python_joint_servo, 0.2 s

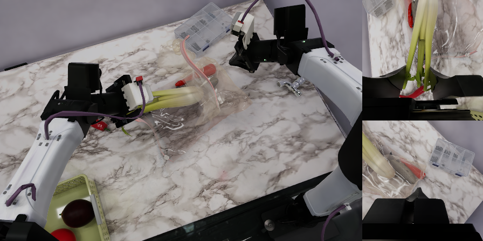R joints -9 107 79 -21 -40 -40, 472 -285 134, 59 56 -58, 71 -71 4, 0. L joints -23 120 98 -34 34 61, 448 43 112, 20 -68 -70, -97 -2 -26, 64. Camera 143 -10 743, 31 -10 -95, -33 -94 -1
right.servo_j([-0.154, 1.863, 1.375, -0.364, -0.694, -0.694])
right.gripper.move(0.000)
left.servo_j([-0.410, 2.094, 1.702, -0.592, 0.586, 1.056])
left.gripper.move(0.064)

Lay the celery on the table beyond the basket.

right.servo_j([-0.147, 1.868, 1.372, -0.395, -0.710, -0.680])
left.servo_j([-0.374, 2.093, 1.688, -0.643, 0.579, 1.119])
left.gripper.move(0.024)
